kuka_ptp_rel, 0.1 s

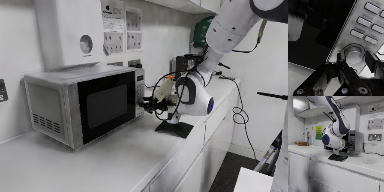R joints -7 5 -11 -141 161 132 -12, 620 -158 94, 99 -6 -15, 1 -92 39, 41. Camera 96 588 395, 55 -79 -29, -82 -57 0

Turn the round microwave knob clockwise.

PTP_REL {A1 -0.05, A2 0.03, A3 -0.01, A4 -0.01, A5 -0.15, A6 -0.11, A7 0.09}
GRIP(36.6)
